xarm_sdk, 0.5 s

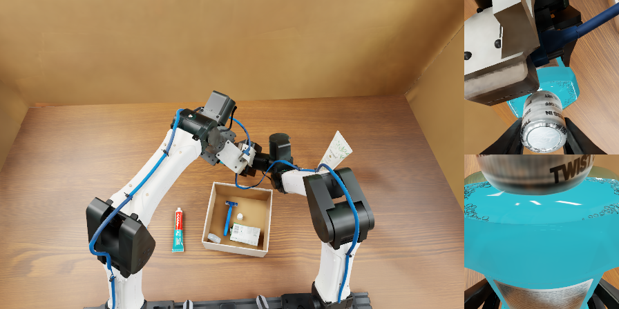R 450 -26 93, 43 84 -33, 87 -30 38, 65. L 417 4 192, 33 -20 -92, -70 61 -38, 31. Camera 26 -2 854, 49 -3 -87, -5 -100 1
right.set_servo_cartesian([449.6, -25.6, 93.0, 130.9, -59.9, 115.9])
right.set_gripper_position(573)
left.set_servo_cartesian([417.1, 3.7, 191.6, -157.7, 3.6, -129.7])
left.set_gripper_position(269)

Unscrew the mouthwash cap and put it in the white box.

right.set_servo_cartesian([449.6, -25.6, 92.5, 131.2, -59.9, 115.8])
right.set_gripper_position(219)
left.set_servo_cartesian([417.3, 3.3, 193.6, -165.7, -18.0, -71.6])
left.set_gripper_position(108)
